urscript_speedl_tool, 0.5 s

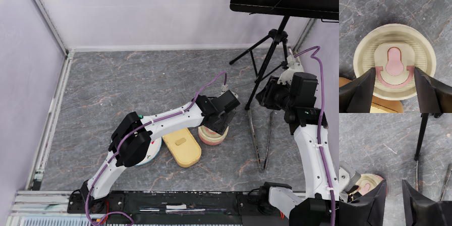R 298 744 488, -18 55 82, 96 29 1, 25. L 146 894 451, 27 86 42, 83 2 -56, 54. Camera 969, -3 87 49, 100 3 0

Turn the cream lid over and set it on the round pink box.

speedl(in_tool([0.000, 0.000, 0.000, 0.00, 0.00, 0.00]), a=5) # right
rq_move(181) # right
speedl(in_tool([-0.002, 0.000, 0.001, 0.00, 0.01, -0.02]), a=5) # left
rq_move(53) # left
